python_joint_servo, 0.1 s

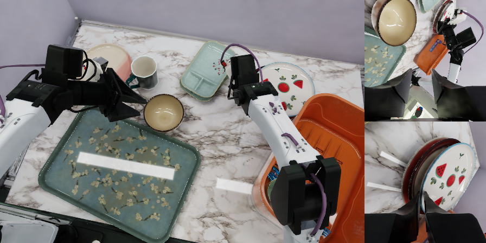R joints 22 138 116 -35 26 -29, 547 -170 53, 61 -22 -77, 50 -65 58, 8. L joints -2 92 73 -34 42 -61, 371 163 199, 43 -67 -61, 50 -39 77, 43. Camera 141 -10 751, 35 8 -93, 21 -98 -1
right.servo_j([0.388, 2.406, 2.019, -0.616, 0.454, -0.510])
right.gripper.move(0.008)
left.servo_j([-0.038, 1.605, 1.278, -0.597, 0.727, -1.068])
left.gripper.move(0.043)

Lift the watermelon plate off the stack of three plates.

right.servo_j([0.439, 2.350, 2.032, -0.690, 0.497, -0.482])
right.gripper.move(0.000)
left.gripper.move(0.042)
